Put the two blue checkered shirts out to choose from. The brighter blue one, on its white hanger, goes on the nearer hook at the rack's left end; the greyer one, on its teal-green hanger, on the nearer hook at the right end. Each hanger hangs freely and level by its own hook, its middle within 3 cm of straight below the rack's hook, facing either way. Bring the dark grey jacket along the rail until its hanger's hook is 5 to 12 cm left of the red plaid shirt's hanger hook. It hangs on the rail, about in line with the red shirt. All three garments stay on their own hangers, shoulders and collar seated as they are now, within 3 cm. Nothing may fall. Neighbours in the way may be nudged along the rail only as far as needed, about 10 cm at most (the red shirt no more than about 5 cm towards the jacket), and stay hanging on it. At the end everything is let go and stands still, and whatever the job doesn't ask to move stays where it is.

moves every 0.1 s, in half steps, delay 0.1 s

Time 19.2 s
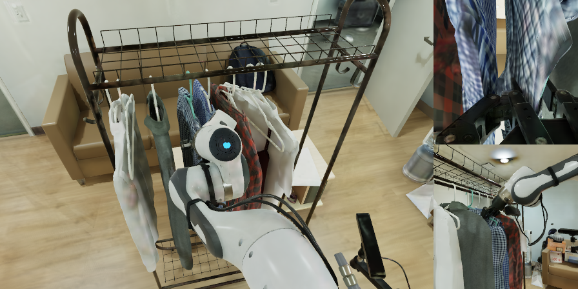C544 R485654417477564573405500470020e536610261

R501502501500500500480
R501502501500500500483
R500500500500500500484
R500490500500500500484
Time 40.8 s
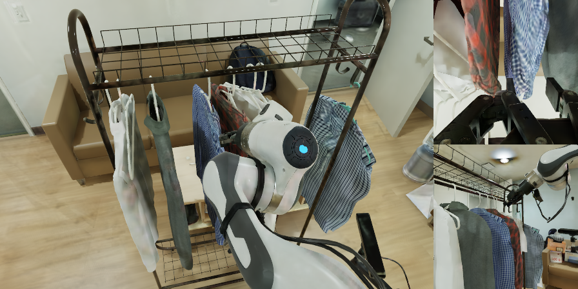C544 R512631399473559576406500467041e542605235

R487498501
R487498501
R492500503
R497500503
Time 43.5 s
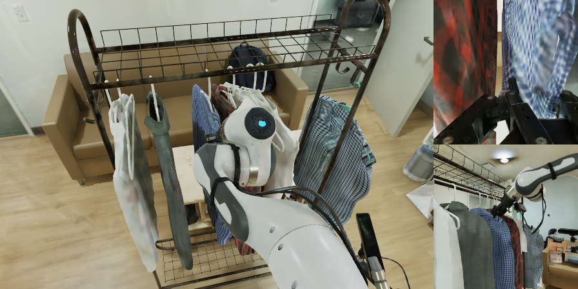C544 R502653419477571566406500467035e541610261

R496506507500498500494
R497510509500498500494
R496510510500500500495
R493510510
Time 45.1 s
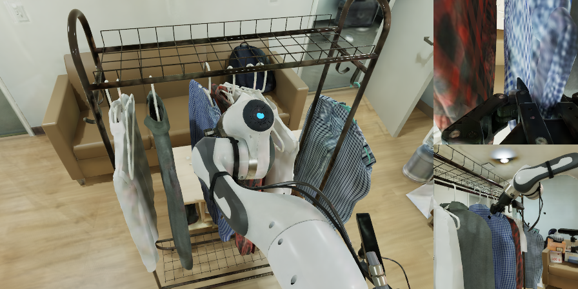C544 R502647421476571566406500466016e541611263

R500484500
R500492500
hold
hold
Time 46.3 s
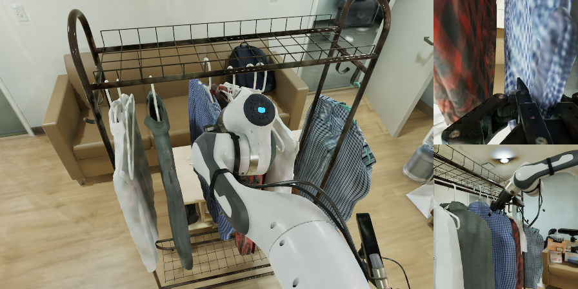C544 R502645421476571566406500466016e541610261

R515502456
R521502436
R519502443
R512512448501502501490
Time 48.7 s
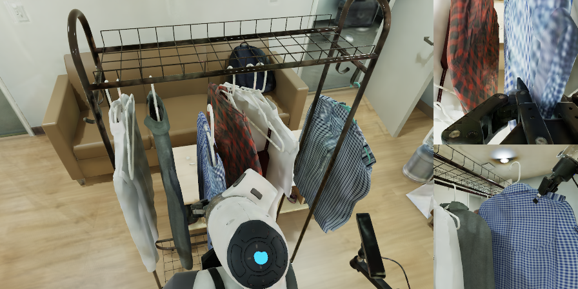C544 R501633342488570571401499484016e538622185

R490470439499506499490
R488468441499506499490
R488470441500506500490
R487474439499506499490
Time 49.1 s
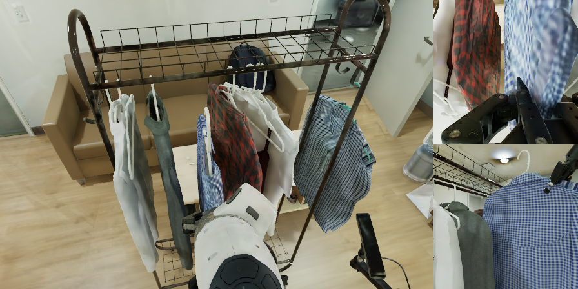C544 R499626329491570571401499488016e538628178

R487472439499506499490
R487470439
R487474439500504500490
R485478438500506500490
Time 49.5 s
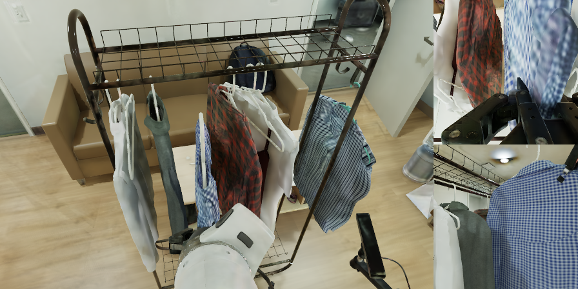C544 R496620316493570571400499492016e538635172

R485480438500506497490
R483480438500506497490
R483484438
R481488436499504499490
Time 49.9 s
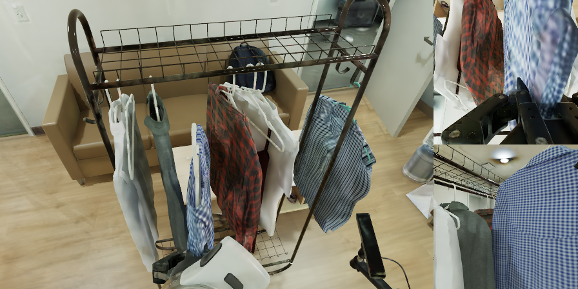C544 R493616303497569572400500495016e538640167

R477494435
R473496437499504499490
R471500438
R467500439
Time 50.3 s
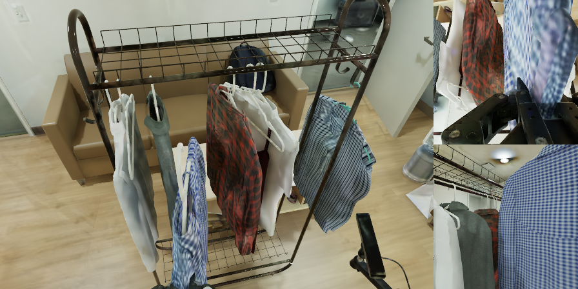C544 R488614289499570572400500498016e539645164

R464502442
R463502444
R454502449500496500490
R445502454500492500490
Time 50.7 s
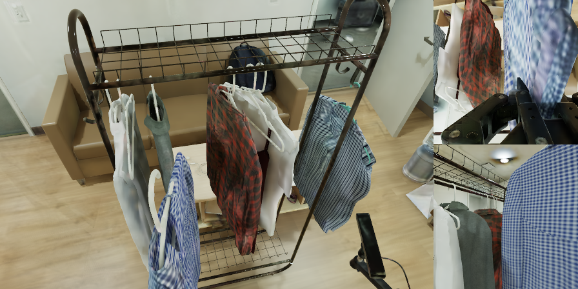C544 R480614276497570572400500497016e539649162

R445504459499492499490
R440502469499492499490
R433500476499488499490
R431502482497486500490
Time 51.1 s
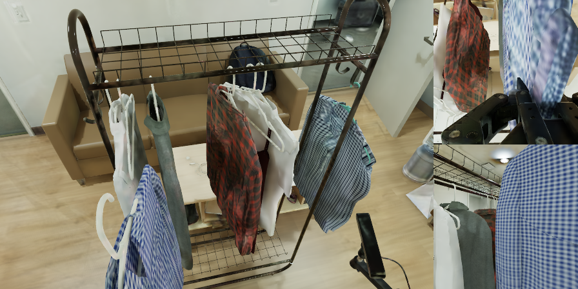C544 R467614269492570571401500489016e539648162

R431502496499486501490
R428500508500486500490
R429502517500486497490
R438502534499490499490
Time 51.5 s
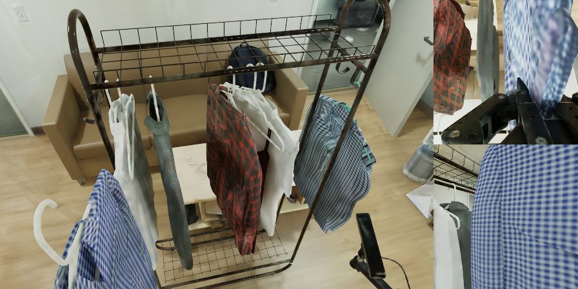C544 R453615269485570570402500479016e537644165

R447502548500492500490
R451504555500492500490
R458512557
R465518558
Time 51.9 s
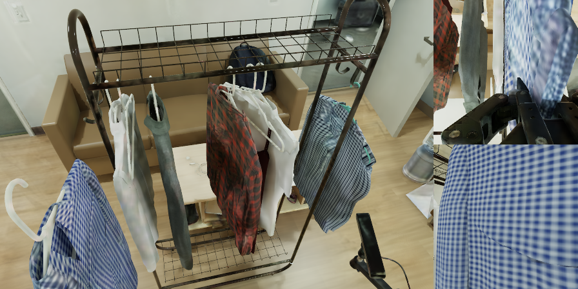C544 R443616279481570569403499474016e532638170

R466522562500498497490
R468526561
R472528560
R475530560
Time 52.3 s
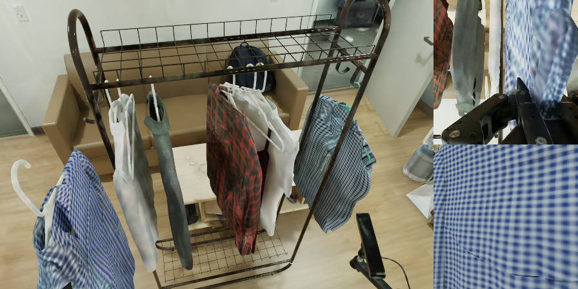C544 R438621292482570569403500474016e527634175

R475534560500498500490
R478538560
R479538558
R478538557
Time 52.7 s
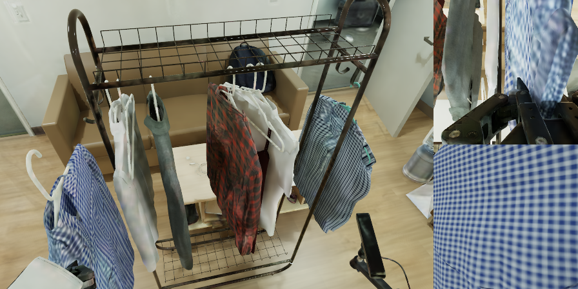C544 R434628304481570569404500473016e522631180

R476540558
R479540558
R481540557
R481540557
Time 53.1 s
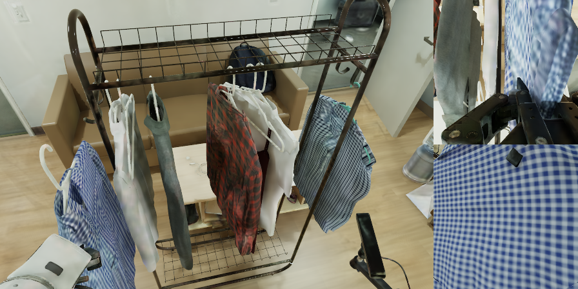C544 R430636316481570569404500473016e518628185

R481542557
R481542557
R481542557
R481540557
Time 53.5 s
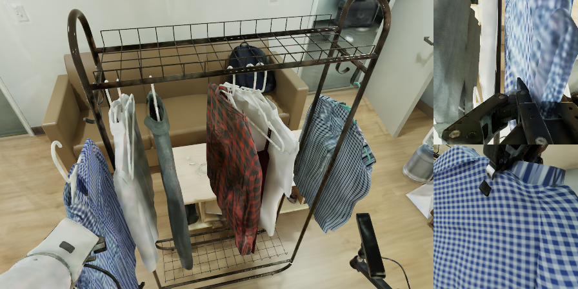C544 R426645327481570569404500473016e513625192

R481540560
R481538560
R482538558
R485534561500502500490
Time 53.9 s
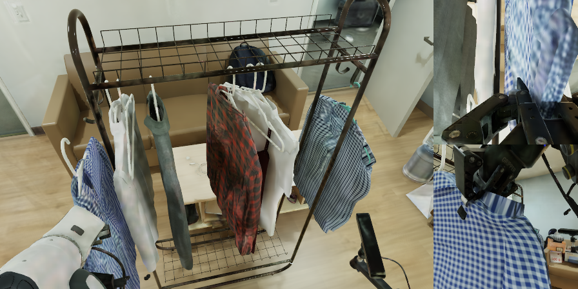C544 R423653339481570569404500473016e507623201

R483532562
R482532564
R483530565500502500490
R485526567
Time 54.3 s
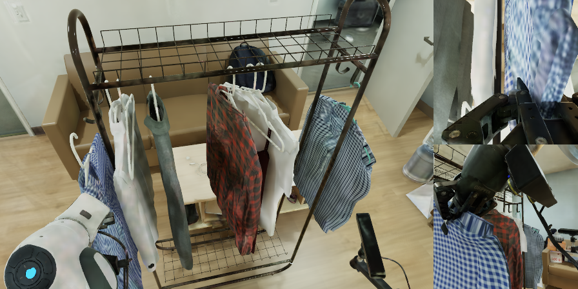C544 R420660352482570569403500475016e501623211

R486522562
R489514540
R492508531500502500490
R490504530
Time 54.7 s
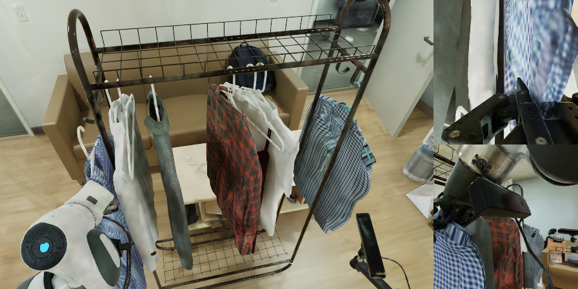C544 R418663361482570570403500476016e497623220

R495506537
R497506531
R494504520
R494504517
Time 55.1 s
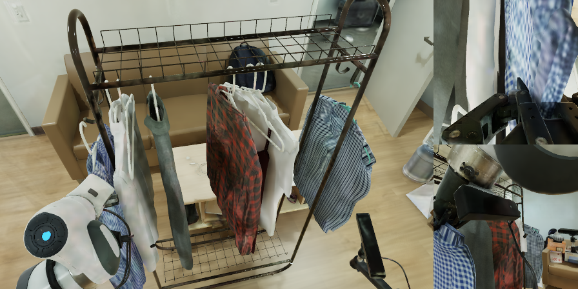C544 R417664366484570570403501477016e494624224

R497502517
R496502516
R494502514
R496502516
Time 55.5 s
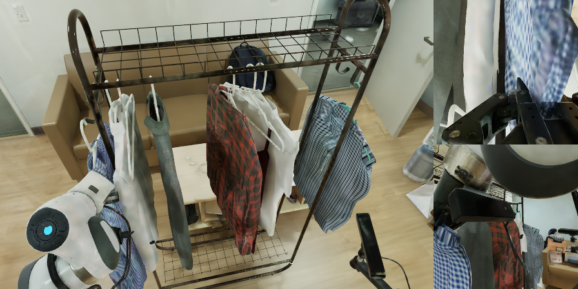C544 R416664369484570570403501477016e493625226

R499500513
R499500507
hold
hold
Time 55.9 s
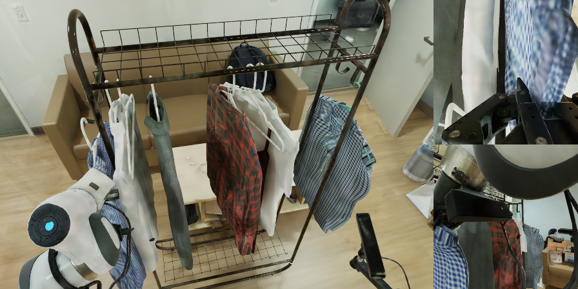C544 R416664371484569570403501477016e493625228

hold
hold
hold
hold
hold
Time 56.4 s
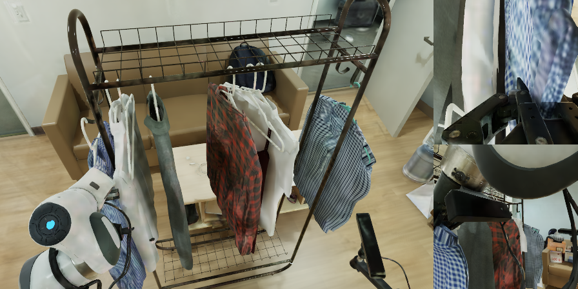C544 R416665371483570570403500476016e493625229

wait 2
R499502510
R496502518
R492504545499502501490
R489506565
R490506558
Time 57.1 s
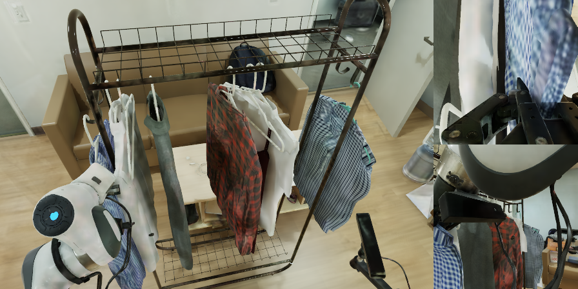C544 R415665379483570569403499477016e491627234

R489518545499500499490
R487526530
R492526537
R496516527
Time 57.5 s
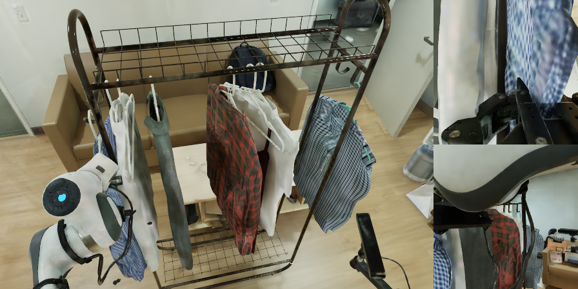C544 R414670388484571568403500477016e487631242

R493516507
R497520497
R501522501
R501518501
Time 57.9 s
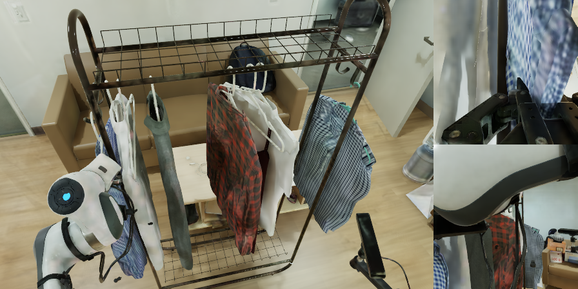C544 R413674389484571568403500477016e486632244

R500512500
R500512500
R500514500
R500516500
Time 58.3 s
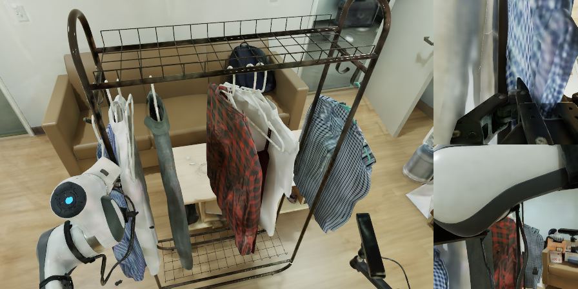C544 R413676389484571568403500477016e485633244

R501512501
R501504501
hold
hold
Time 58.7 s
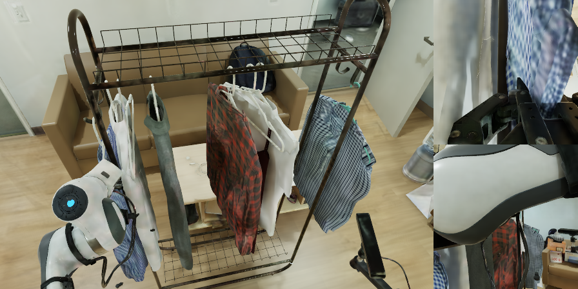C544 R413678389483571568403500477016e485633244

hold
hold
hold
hold
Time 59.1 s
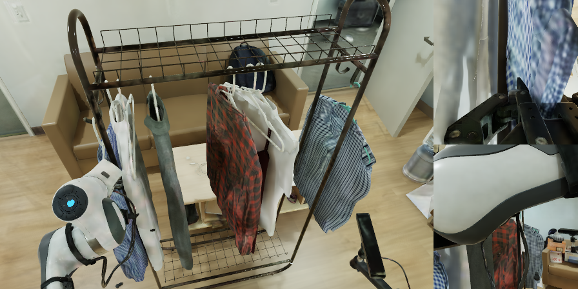C544 R413678389483571568403500477016e485633244

hold
hold
hold
hold
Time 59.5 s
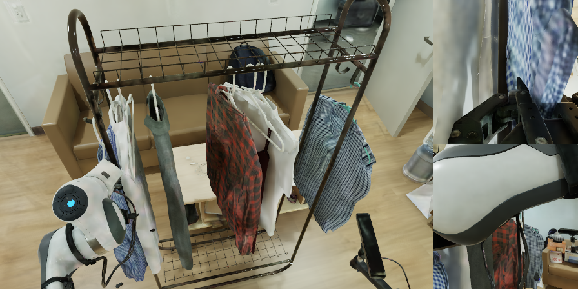C544 R413678389484571569403500477016e485634244

hold
hold
hold
hold
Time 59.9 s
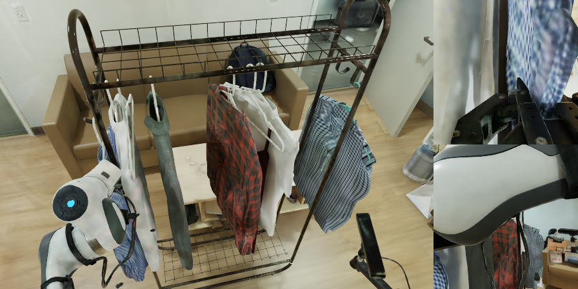C544 R413678389484571569403500477016e485634244

hold
hold
hold
hold
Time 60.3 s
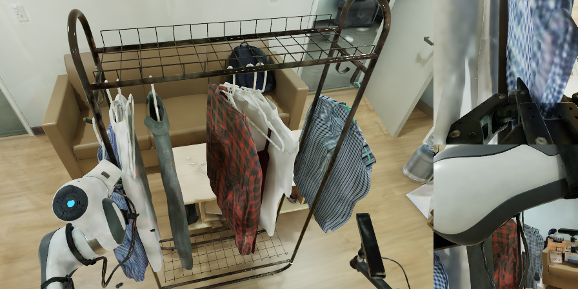C544 R413678389484571569403500477016e485634244

hold
hold
hold
hold
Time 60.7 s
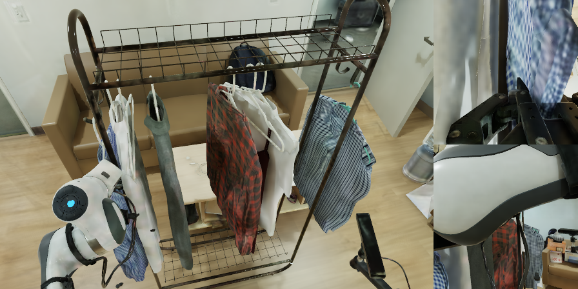C544 R413678389484571569403500477016e485634244

hold
hold
hold
hold
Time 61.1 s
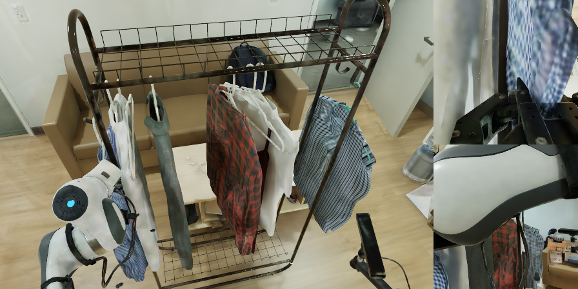C544 R413678389484571569403500477016e485634244

hold
hold
hold
hold
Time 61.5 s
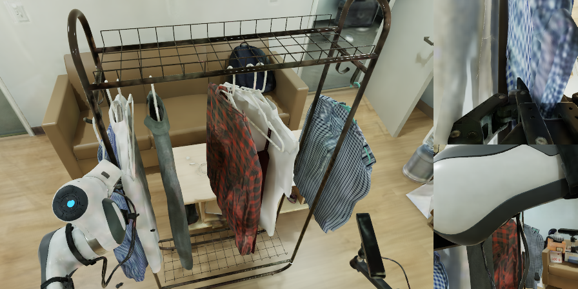C544 R413678389484571569403500477016e485634244

hold
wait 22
R500500500499500499520
R500500500499500499520
R500500500500500500520
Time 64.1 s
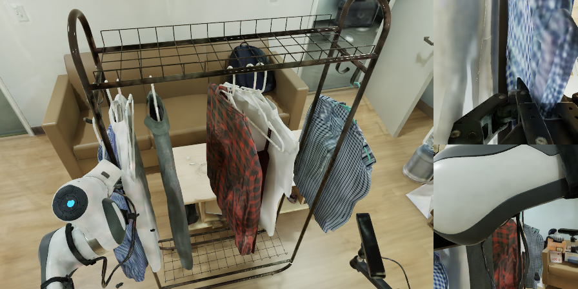C544 R413678389484571568403500477023e485634244

R500500500500500500512
hold
hold
hold
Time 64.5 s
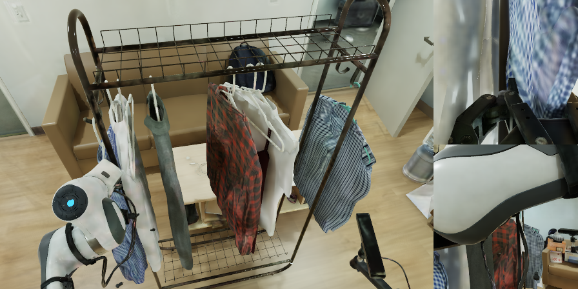C544 R413678389484571568403500477036e485633244

R501492490
R504482482
R511466463
R515458453
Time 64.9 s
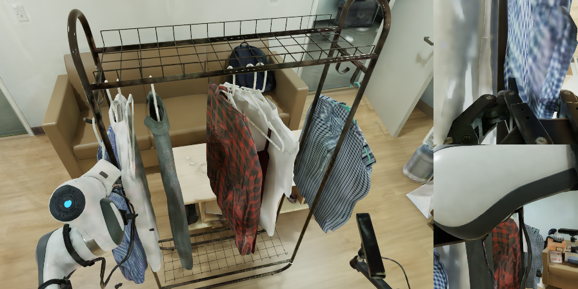C544 R414674386484571569403500477036e487631241

R517454446
R517456449
R518454453503500500500
R518450456506500500500
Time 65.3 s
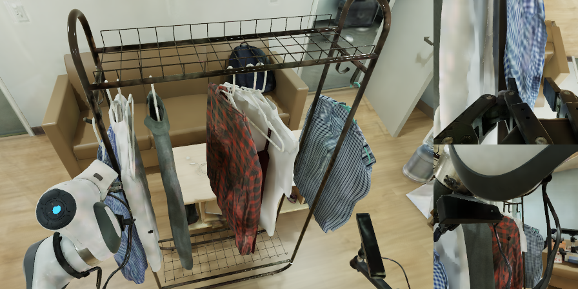C544 R417663375484570569403500477036e492626232

R520446460509500503500
R520444466511500503500
R524442473513500504500
R521440476514500503500
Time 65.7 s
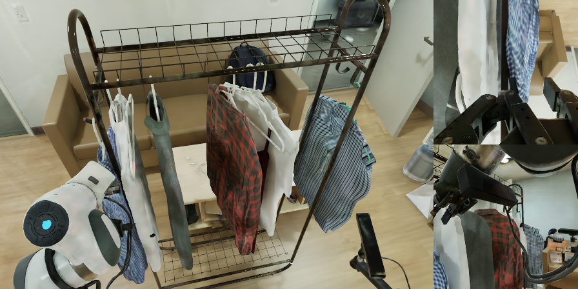C544 R420651368482564574403500477036e496624222

R524438481517500503500
R525440483517502503500
R535444496516500504500
R538446507516498504500
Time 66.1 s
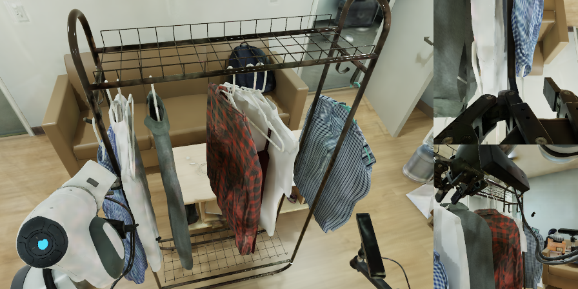C544 R425637365481554582403500477036e499623216

R547458527513498504500
R545468536510498504500
R543472539509496503500
R543478545507496501500
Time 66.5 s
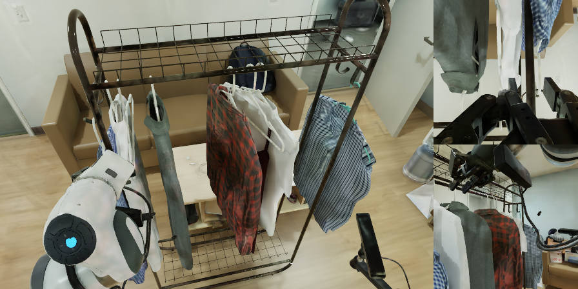C544 R435629372478546586403500476036e502620217

R544486549507498501500
R544488552507498501500
R541488552507496501500
R541488552506496503500
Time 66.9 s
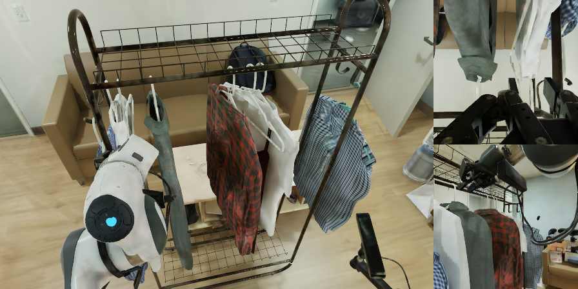C544 R444625383476542588403500474036e507616224

R543488553506496503500
R540488551506496500500
R534488545506498500500
R529490537504498501500
